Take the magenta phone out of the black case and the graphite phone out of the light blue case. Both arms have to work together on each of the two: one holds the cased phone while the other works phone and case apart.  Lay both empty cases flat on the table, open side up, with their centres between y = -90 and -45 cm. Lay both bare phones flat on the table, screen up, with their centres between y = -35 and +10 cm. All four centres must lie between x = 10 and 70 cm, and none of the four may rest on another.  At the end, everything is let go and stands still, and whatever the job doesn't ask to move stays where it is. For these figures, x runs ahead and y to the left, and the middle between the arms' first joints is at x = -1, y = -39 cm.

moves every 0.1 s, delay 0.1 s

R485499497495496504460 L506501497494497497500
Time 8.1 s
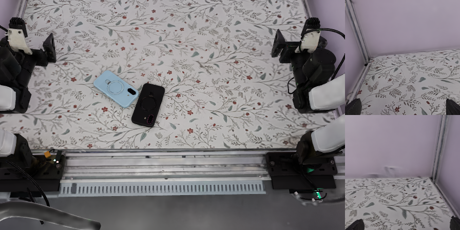C565 R594661397501503600600497499094 L397664394504510599600508495095

R471498493490492508460 L512502495488493495500
R457494490486489512460 L517500492484490492500
R453492490484488514466 L515497493483486491500
R454501493480489514472 L509507493479483491500
R455510494477490514488 L507520491475482491500
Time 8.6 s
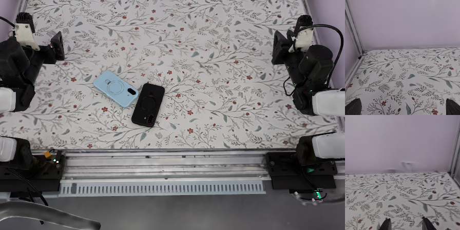C565 R581657392488512599599507512027 L406661392503520598600501497095

R455515491476490514500 L506525488473482492500
R455513490477490514500 L505523486474482492500
R455507489479490515500 L506518485476481492500
R454501490481489516500 L506514485477481492500
R452498490482489516500 L507515485477481492500
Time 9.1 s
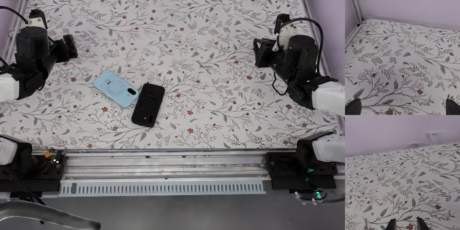C565 R564663388471536589595525521021 L413666390493546588599490513095

R451497490482488516500 L507519484476482492500
R449498490482488516500 L507521482476482493500
R449499489481488516500 L508520481476482493500
R448498489481488517500 L508517481477483494500
R448496489482488517500 L509515482477483494500
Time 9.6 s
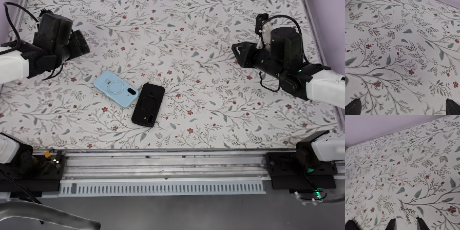C565 R547664383452548573585545526021 L421670387487569572593484532095

R447494489482487517500 L509515480477483493500
R447493489482487517500 L512515479476484493500
R446491489483487517500 L514516478476485492500
R445490488483487518500 L515516477476486492500
R445489487483487518500 L515516477476486492500
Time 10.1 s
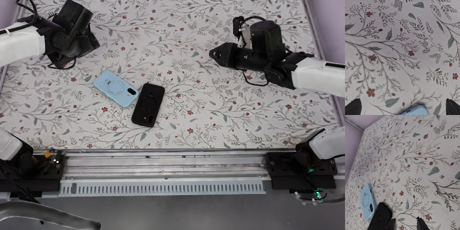C565 R529667378435554553573564524021 L427674384485585551584484552095

R445488488483486518500 L516516476475486492500
R444487489483486518500 L517515477475487492500
R444486490484486519500 L517515476475487492500
R443486489485486519500 L517515475475487492500
R443485489485486520500 L517514475475487492500
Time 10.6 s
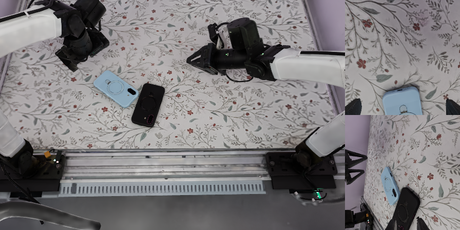C565 R512670372421554528559579515021 L435679381491596527573488567095

R457482493491490516500 L511510478481490494500
R460481494492490516500 L509508479483491495500
R463481495493491515500 L507505480484492496500
R461482496493491515500 L508504484485493497500
R469483497496492512500 L505504487488495498500
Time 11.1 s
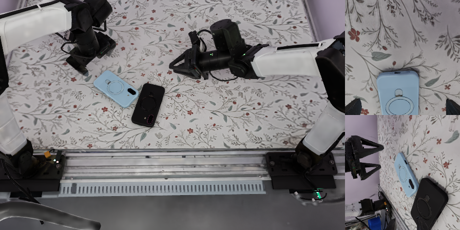C565 R499672368412547511548588505021 L442682377499600509564494576095

R474484496497493511500 L500503487490497500500
R476482498498494511500 L497501487493498501500
R476484499499494511500 L497499490494499502500
R477486499499494510500 L496499491495499502500
R479486499499495509500 L496499491495499502500
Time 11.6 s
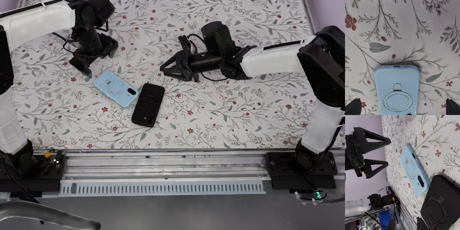C565 R493673366409541503541591500021 L443683376501600503562497578095

R480484499500495509500 L496500492496499502500
R480484499500495509500 L497500494497500501500
R481485499500495508500 L498500497
R483485500501495507500 L499500499
R486485501502496506500 L500500501
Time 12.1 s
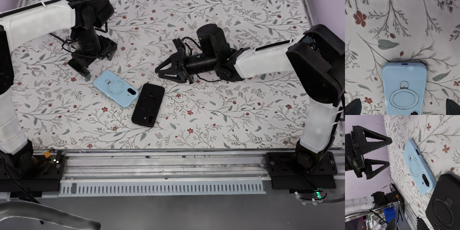C565 R489674365407538499538593497021 L442683374500600499562501579095

R489484501503497506500
R490484501503497506500
R490485501503497505500
R491486500503497505500
R492488500503498504500
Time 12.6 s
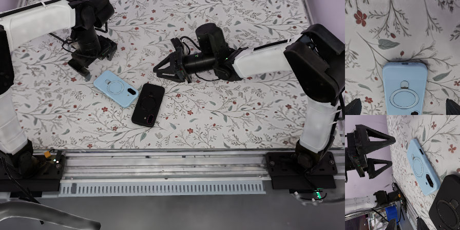C565 R487673365406535498535594497021 L442683374500600499562501579095

R495492500502498503500
R497496500
hold
hold
hold
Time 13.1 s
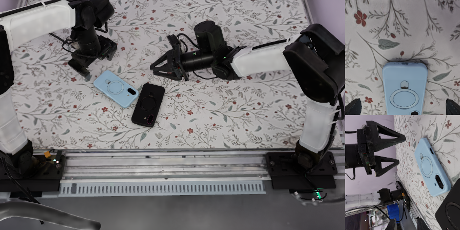C565 R485670365405532496532595500021 L442683374500600499562501579095

R501501501
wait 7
L500512502
L499522503
L498523501
L497526499
L497523498
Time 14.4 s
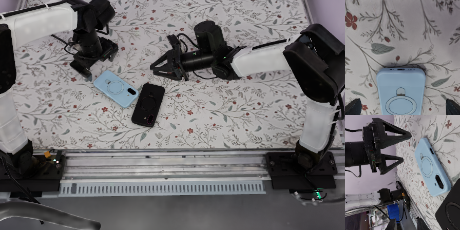C565 R485670365405532496532595500021 L443687375500600500562500579095

L498519499
L497519497
L497517497
L497516496
L497513496
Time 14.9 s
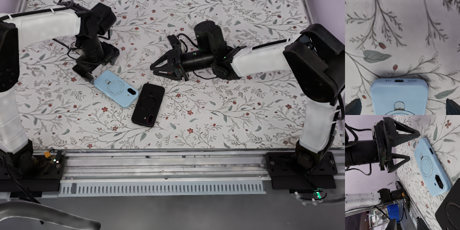C565 R485670365405532496532595500021 L443693375501600500562499578095

L497512496
L497513496
L496515495
L496515494
L496512494
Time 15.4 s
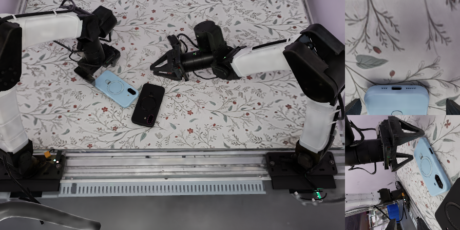C565 R485670365405532496532595500021 L443696376501600501562499578095

L496508495
L496506495
L496506494
L496505495
L498503497
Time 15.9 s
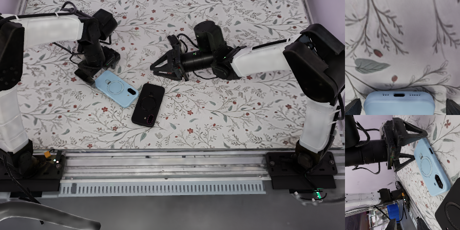C565 R485670365405532496532595500021 L442698375500600500562500579095

L499501499
hold
hold
R498503500 L499501499500500501466
R495505500 L499501499500500501466
R493507500 L499500499500500501478
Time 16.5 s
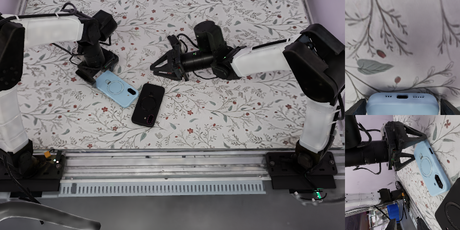C565 R485671365405532496532595500021 L442698374500600499562501579079

R491508500 L499500499500500500487
R489506500 L500489499500500501487
R488504501 L500478500500500500487
R488503502502501502500 L501470499502506500490
R489502502502502502500 L503463498504512499490
